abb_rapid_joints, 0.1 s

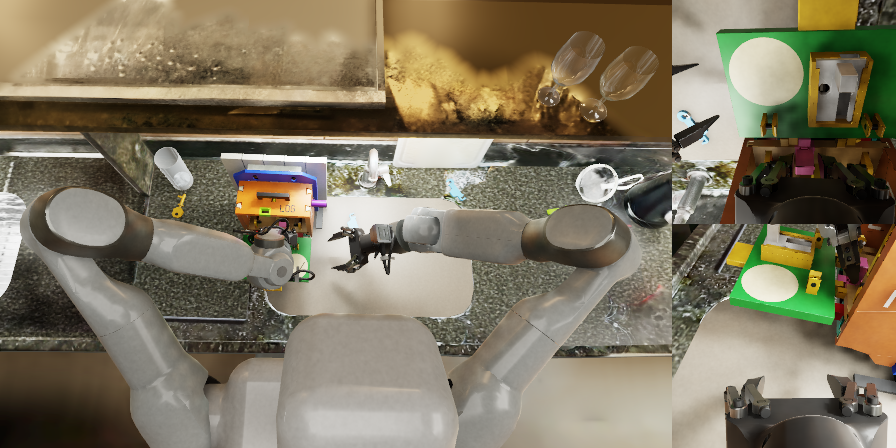R joints 54 52 -122 112 65 6 -18, 376 -7 54, 1 66 -75, 98 14 13, 73. L joints -66 -65 115 -131 23 19 48, 424 120 119, 52 0 -85, 2 100 1, 29. Camera 50 -5 1217, 33 -1 -94, 1 -100 1
T_ROB_R: MoveAbsJ [54.4,52.0,-122.4,111.6,64.8,6.4,-17.9], vmax, fine, tool0;
T_ROB_R: g_MoveTo 72.9;
T_ROB_L: MoveAbsJ [-65.6,-64.7,114.5,-130.8,22.8,19.0,48.4], vmax, fine, tool0;
T_ROB_L: g_MoveTo 29.0;

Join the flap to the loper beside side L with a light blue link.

T_ROB_R: g_MoveTo 72.6;
T_ROB_L: MoveAbsJ [-70.4,-62.8,112.4,-133.5,19.7,16.5,50.0], vmax, fine, tool0;
T_ROB_L: g_MoveTo 28.3;
